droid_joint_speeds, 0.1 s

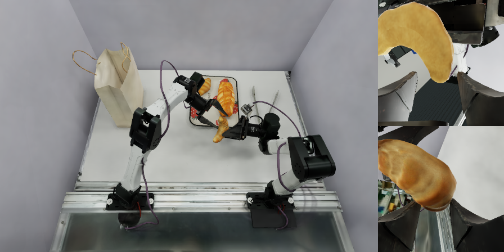R joints 6 91 25 56 -71 57, 258 -107 151, 22 97 -6, 38 -14 -91, 41. L joints -33 130 121 -72 64 -69, 284 -80 226, -44 -79 -42, 64 -61 47, 55. Camera -168 64 963, 50 -1 -87, -1 -100 1

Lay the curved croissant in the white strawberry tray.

[0.01, -0.07, 0.10, -0.41, 0.15, -0.09, 0.60, 0.18, 0.08, 0.29, -0.40, 0.05, 0.41, 0.37]
